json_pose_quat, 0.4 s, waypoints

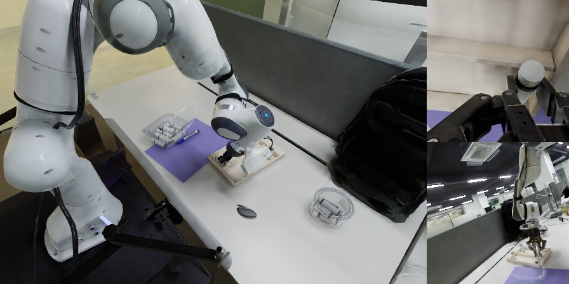R 483 -79 42, -3 42 -91, -100 -4 1, 23. Camera 43 -510 753, 47 54 -70, 75 -66 0
{"arm": {"position": [0.483, -0.079, 0.042], "rotation": [0.144, -0.702, 0.679, 0.157], "gripper": 0.023}}

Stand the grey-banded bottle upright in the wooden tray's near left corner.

{"arm": {"position": [0.491, -0.076, 0.033], "rotation": [0.152, -0.699, 0.682, 0.151], "gripper": 0.000}}
